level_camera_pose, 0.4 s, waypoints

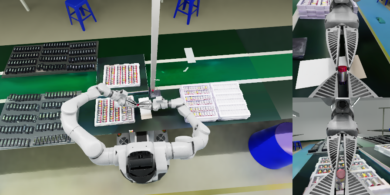R -73 1283 657, -99 12 2, 3 7 100, 17. L -109 1287 658, 74 67 -7, -4 -7 -100, 17. Camera 1393, -1 87 50, 100 1 0
R482821414401512502503507600017 L473822415574567493496493400017

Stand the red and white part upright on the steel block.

R482822414401513502503507600013 L473822414574567493496493400032
